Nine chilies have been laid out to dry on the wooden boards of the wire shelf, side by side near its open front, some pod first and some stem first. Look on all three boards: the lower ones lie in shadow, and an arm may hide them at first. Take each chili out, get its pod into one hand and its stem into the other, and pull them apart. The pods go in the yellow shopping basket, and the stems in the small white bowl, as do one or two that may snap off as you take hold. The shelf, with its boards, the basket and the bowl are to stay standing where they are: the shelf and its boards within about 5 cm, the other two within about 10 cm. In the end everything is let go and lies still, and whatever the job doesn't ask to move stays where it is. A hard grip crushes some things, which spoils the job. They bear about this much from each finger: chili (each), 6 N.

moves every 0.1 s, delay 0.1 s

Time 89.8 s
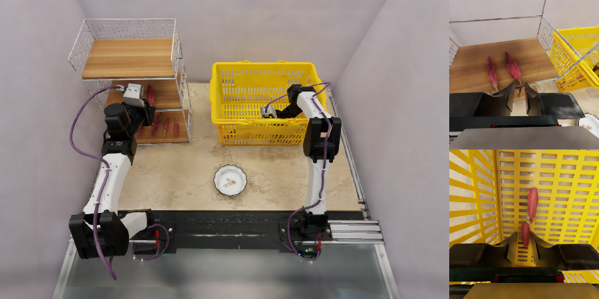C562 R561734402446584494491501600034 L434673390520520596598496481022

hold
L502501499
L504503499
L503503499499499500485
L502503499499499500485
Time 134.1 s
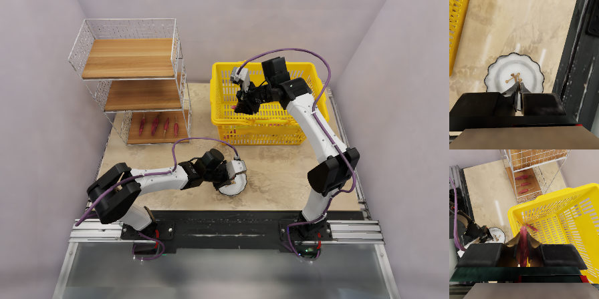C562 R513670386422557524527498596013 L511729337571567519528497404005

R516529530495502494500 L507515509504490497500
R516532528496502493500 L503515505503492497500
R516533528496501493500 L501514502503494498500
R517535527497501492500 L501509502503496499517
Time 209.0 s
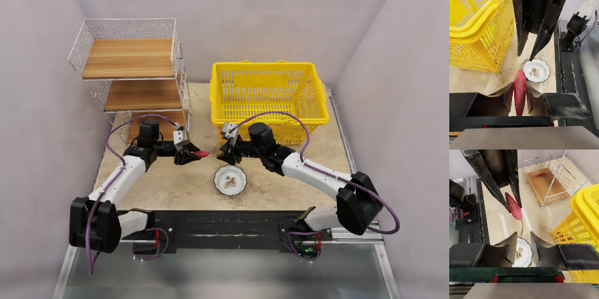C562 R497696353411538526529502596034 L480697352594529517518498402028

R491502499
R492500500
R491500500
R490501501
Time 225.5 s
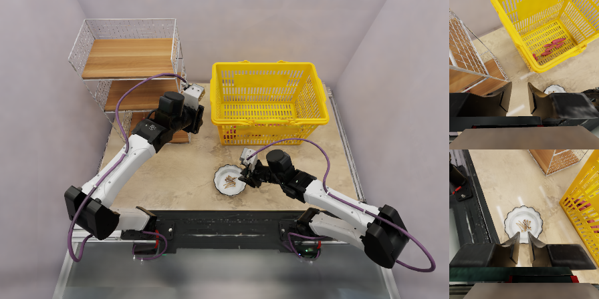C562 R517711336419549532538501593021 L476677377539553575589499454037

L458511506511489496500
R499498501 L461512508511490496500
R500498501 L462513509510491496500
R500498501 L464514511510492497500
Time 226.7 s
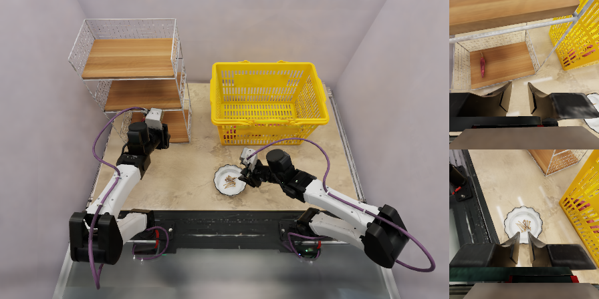C562 R517711337419549533538500593021 L441703379518544588598496481037

L463520515509493500500
L462519514510493501500
L462515514511493501500
L461514514511494502500
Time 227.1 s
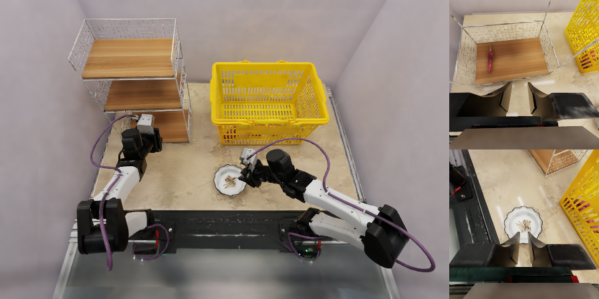C562 R517711337419549533538500593021 L430714381511543590599495490037

L460514513511493502500
L461512511511493503500
L465510509511494503500
L472504508511495504500
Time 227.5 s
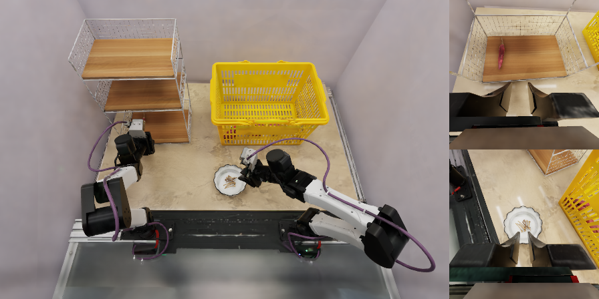C562 R517711337420549533538500592021 L419723382504541591600494498037

L475500507511496504500
L478498506510497504500
L479498505509497504500
L482499503507497503500
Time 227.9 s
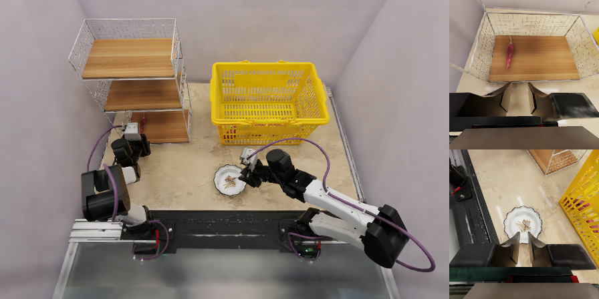C562 R517711337420549533538500592021 L413726384500537593600495502037

L485499502506497503500
L487498501505498503500
L487499500505497503500
L486501499504497503500
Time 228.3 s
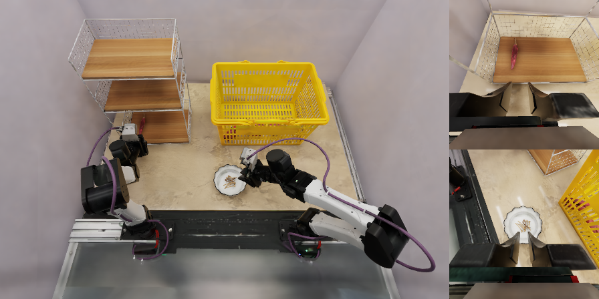C562 R517711337420549533538500592021 L410727384498534594600495504037

L486503499504497503500
L488501499504498502500
L490499499504498502500
L493496499504499502500
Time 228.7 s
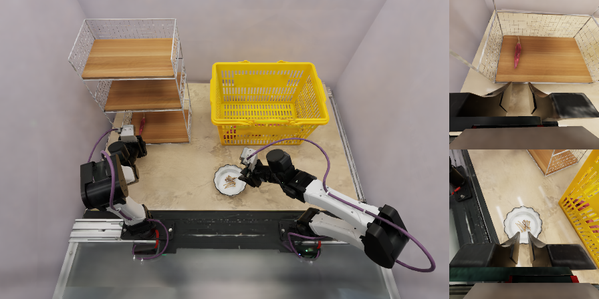C562 R517711337420549533538500592021 L408729384496533594600496506037

L494496499503499503500
L494497498502499502500
L494498498502498502500
L495498498
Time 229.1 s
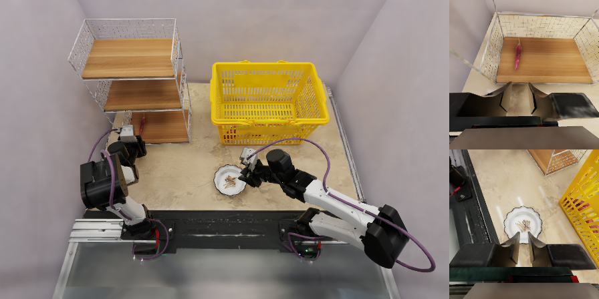C562 R517711337420549533538500592021 L407728384496532595600496506037

L497498499
L497499500
L497500500
L498501500
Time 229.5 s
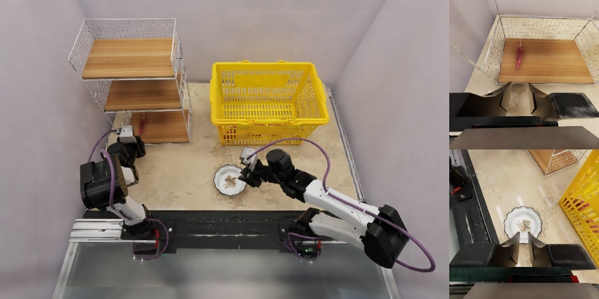C562 R517711337420549533538500592021 L406728384495530595600497506037

hold
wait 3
L499503513
L498504526
L497503539
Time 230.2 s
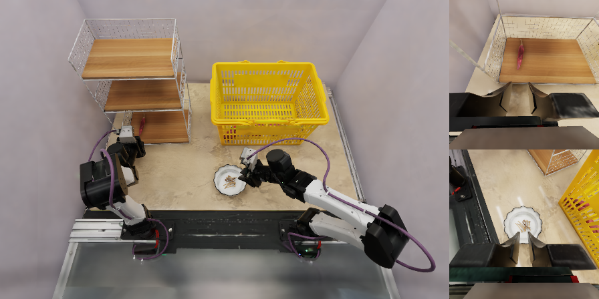C562 R517711337420549533538500592021 L405730384494532595600497508037

L496494549503501501500
L497490551504501502500
L498492547503500501500
L500494535
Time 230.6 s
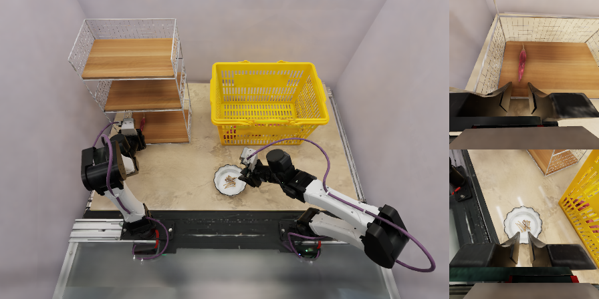C562 R517711337420549533538500592021 L404732395494532594600498507037

L501495529
L501496525
L501497526
L502497525
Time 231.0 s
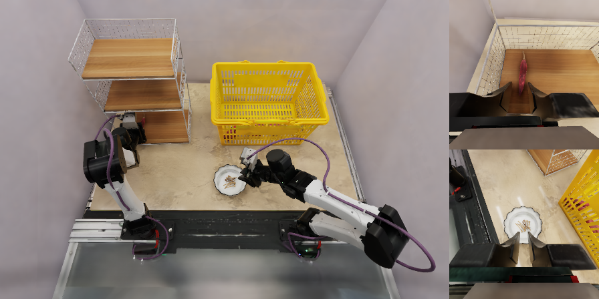C562 R517711337420549533538500592021 L402732404493531595600500508037

L504497520
L504498516
L504499515
L504500515
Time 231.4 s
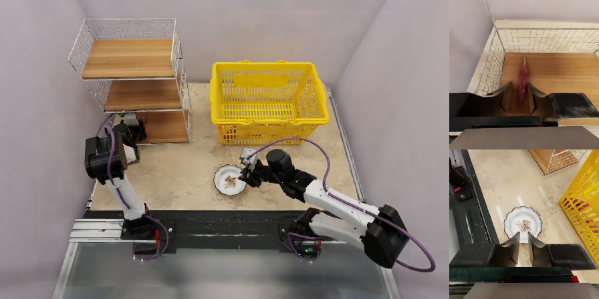C562 R517711337420549533538500592021 L402733408493531595600500508037

L504499515
L505499513
L506501510
L506501508
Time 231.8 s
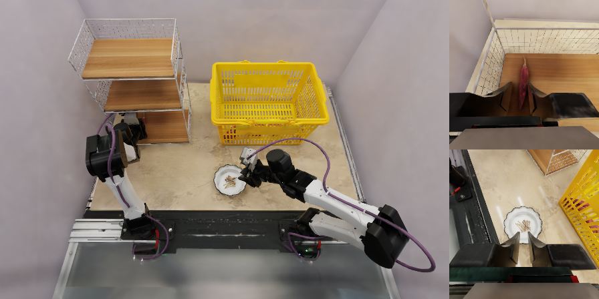C562 R517711337420549533538500592021 L402734410493531595600500508037

L506501507
L506501506
L506501506
L505501505
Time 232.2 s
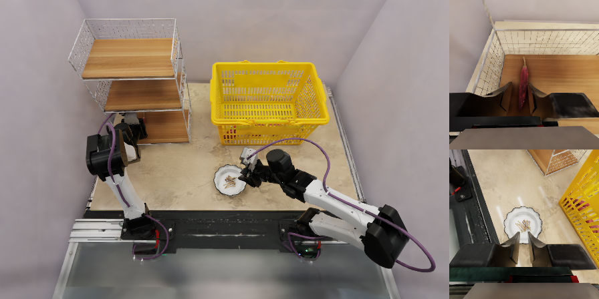C562 R517711337420549533538500592021 L402734411493530595600500508037

L504501503
L501501501
hold
hold
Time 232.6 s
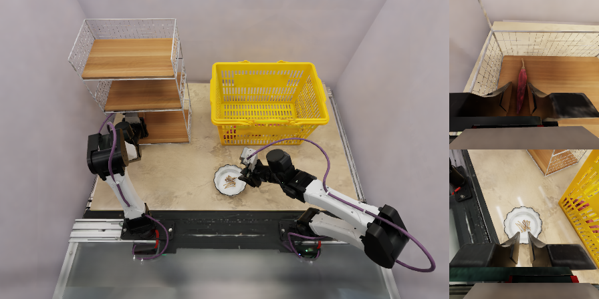C562 R517711337419549533538500592021 L403734412493530595600499508037

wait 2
L503501499
L505501499
L505501499500500500473
L504501499500500500473
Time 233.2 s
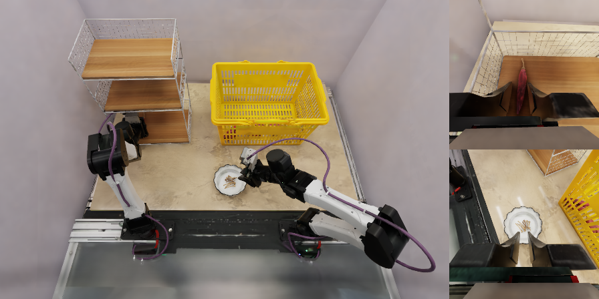C562 R517711337419549533538500592021 L403734412493531595600499508033

L504501499500501500481
L501501499
L501501498
L501501498
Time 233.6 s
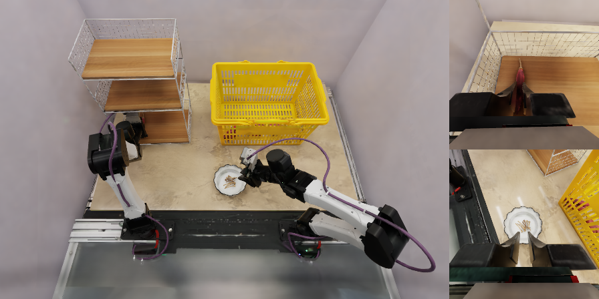C562 R517711337419549533538500592021 L403734412493531595600499508013

L501501498
L501501498
L501501499
L501501498
L501501499
L501501499
L501501499
L501501499
L501501498
L501501499
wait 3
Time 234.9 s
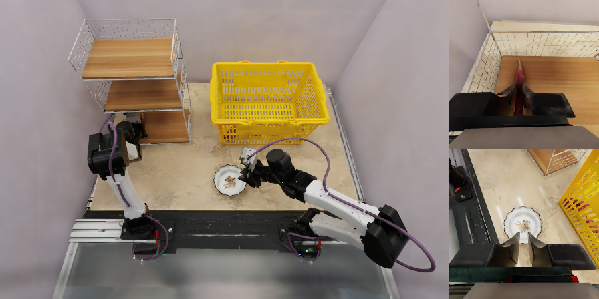C562 R517711337419549533538500592021 L404734412493530595600499508012

R501499501 L501499499
R501498502500499500500 L501498499
R501494503500496500500 L501494497
R502490504500494499500 L501489495
R502486506500492499500 L502484489
R502486505500491498500 L502479485501500500500
R503490503499489497500 L506478477505502500500
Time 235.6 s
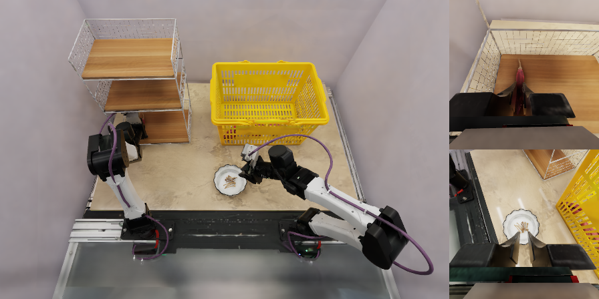C562 R517706339418547532536499593021 L405734410494532595600498507012

R504492501498489497500 L509477473511503500500
R505492501498488497500 L512474469515505500500
R505492500498488497500 L512470468519506500500
R504492499498488497510 L513465469519508499500
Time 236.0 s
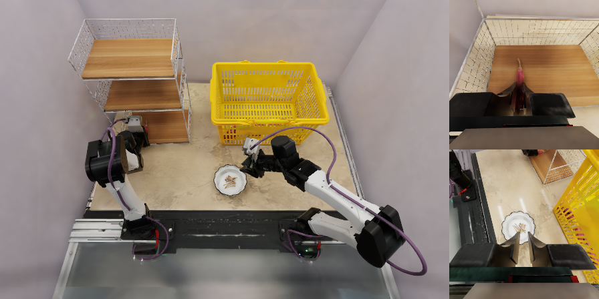C562 R518702342416548527529498596021 L410734399499530596600497502012

R504492498498488498510 L514460470519509499500
R504492498497488498507 L516453474517511500500
R505492499497488498500 L518446477516513501500
R505491499497488499500 L520442481513516501500
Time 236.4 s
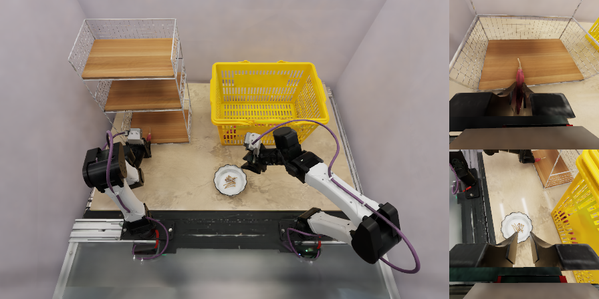C562 R519698345415548520522497598031 L416731387509522597599493492012

R505492498497488499500 L522446481509518502500
R505492497497488500500 L525459478502520501500
R505491497496488500500 L529473474497522501500
R505490497496488500500 L532484471494524501500
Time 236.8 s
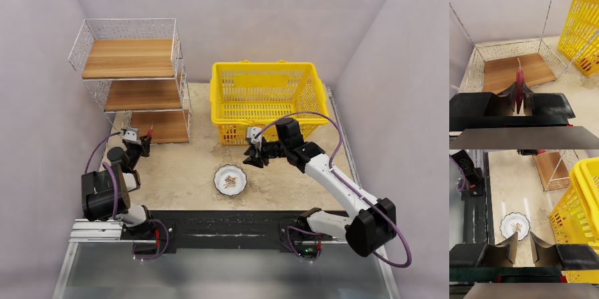C562 R520694347413548514514496599031 L423713381526510596597497475012

R505490497496488501500 L533488470494525501500
R505490496496488501500 L534487471495525502500
R505491495495488502500 L534483473498526502500
R505490495495488502500 L535477477500526502500
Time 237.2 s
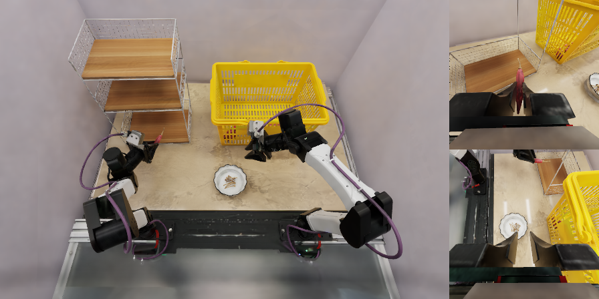C562 R521689350412547508506496600031 L434710372548515587588494453012

R505489495495488503500 L537473480500526503500
R505488494494488504500 L539471483500526503500
R504488494494488504500 L541469484500526504500
R504488494493489505500 L541470485500524503500
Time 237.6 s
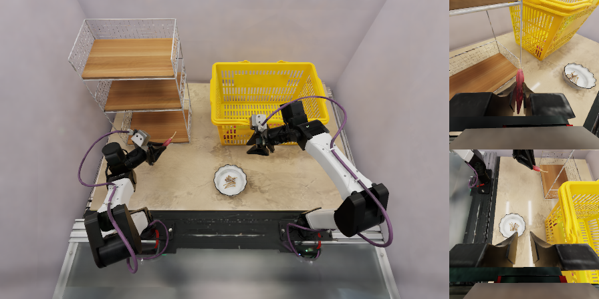C562 R523685353411546501498495600031 L444704366567516572574494433012

R503487493493489505500 L540472485499523504500
R502486493493490506500 L540471486499523504500
R501485493493490506500 L539470488500522504500
R499485492492490507500 L539471489500522504500
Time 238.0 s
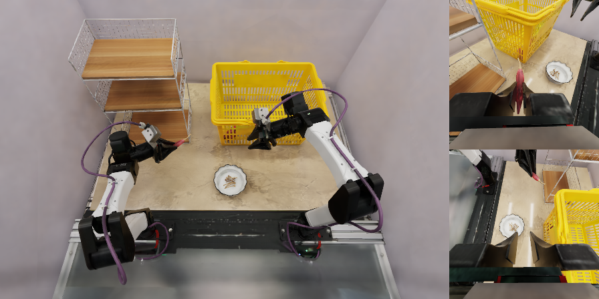C562 R523681355410544495492495600031 L456698362581519556558494419012

R497485492492491507500 L539474489500521504500
R494488490491492507500 L539474488500521504500
R492489489491494506500 L538472489501521503500
R490492488492495505500 L538471488501521503500
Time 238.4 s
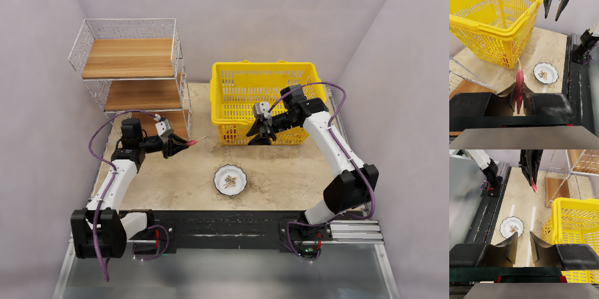C562 R522677356409540488484495599031 L470690359591523534536495407012

R487494488492496504500 L537471488501521503500
R486496487492497503500 L536471487502520503500
R486496489493498503500 L533473487502519502500
R489497491493499503500 L525477488502515502500
